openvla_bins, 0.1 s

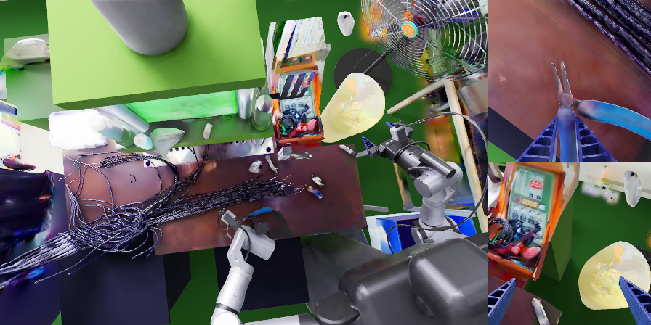R 484 -117 1127, -40 -62 67, 86 -50 4, 103. L 3 258 1239, -13 0 99, 63 -77 8, 20. Camera 1316, 0 -10 -99

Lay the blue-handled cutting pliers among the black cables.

128 128 128 128 128 128 255 117 131 129 128 127 119 0
